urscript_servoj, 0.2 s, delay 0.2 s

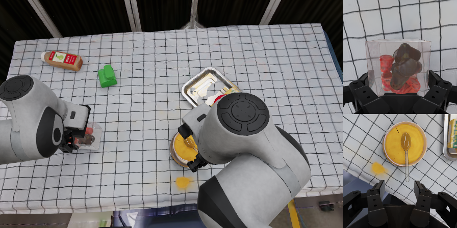R joints 42 -32 -15 -169 -11 137 -43, 272 -95 174, 0 0 -100, 58 -82 0, 50. L joints 28 5 -18 -157 4 161 58, 385 315 59, -1 0 -100, -99 11 1, 85. Camera 158 4 779, 38 -1 -93, -3 -100 0
servoj([0.7320, -0.5620, -0.2536, -2.9510, -0.1974, 2.3954, -0.7431]) # right
rq_move(106) # right
servoj([0.4937, 0.0796, -0.3119, -2.7488, 0.0736, 2.8161, 1.0053]) # left
rq_move(1) # left

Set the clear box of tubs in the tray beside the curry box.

servoj([0.7345, -0.5584, -0.2538, -2.9460, -0.1959, 2.3928, -0.7455]) # right
rq_move(121) # left
